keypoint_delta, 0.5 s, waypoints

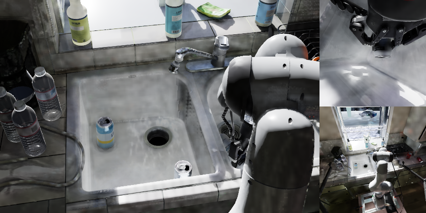R 270 1018 752, -21 93 -30, 79 34 51, 56. Camera 890, 0 71 71, 100 0 0

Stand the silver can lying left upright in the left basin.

R529345501519496482510494480
